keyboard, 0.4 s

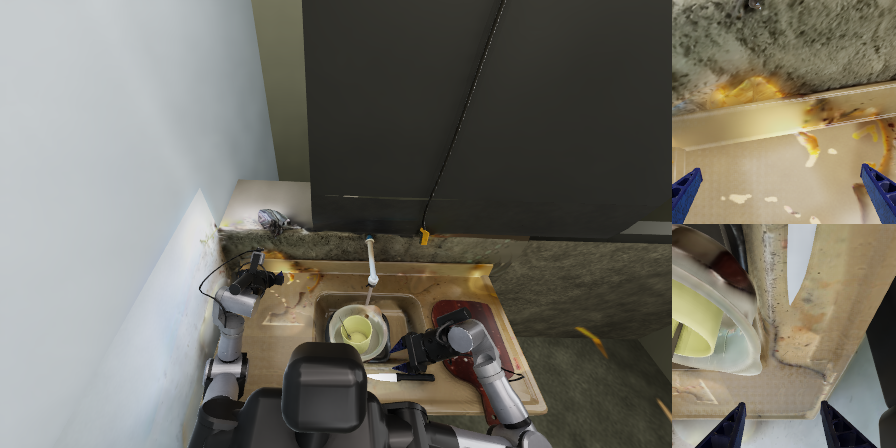R 233 973 275, -53 84 0, 2 2 -100, 49. L -243 913 587, 12 57 81, 99 2 -15, 103. Camera 1138, 2 73 68, 100 -3 0

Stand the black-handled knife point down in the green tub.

R> d85 f67 s9 k1 e2 l8
